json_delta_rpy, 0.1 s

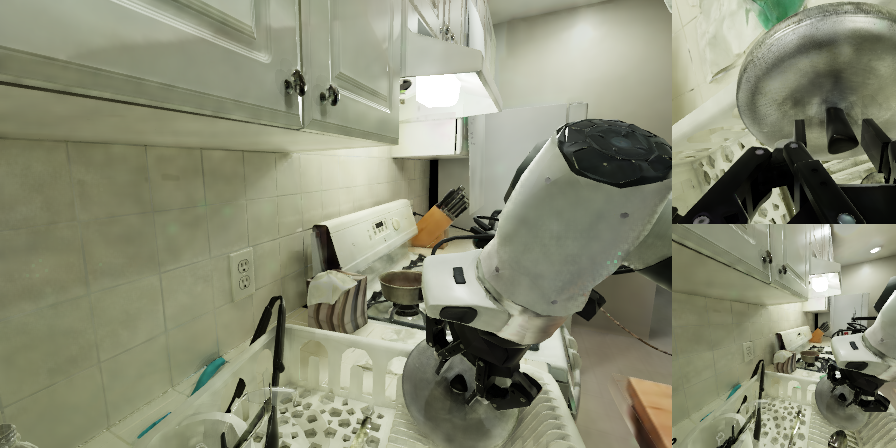R 412 109 121, 31 -42 -85, -85 29 -45, 45. Camera 362 529 401, 47 -87 -17, -88 -48 -2

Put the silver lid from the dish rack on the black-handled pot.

{"arm": {"position": {"x": 0.4, "y": -0.3, "z": -0.1}, "rotation": {"roll": 0.0, "pitch": -0.1, "yaw": -0.1}, "grip": 0.50}}
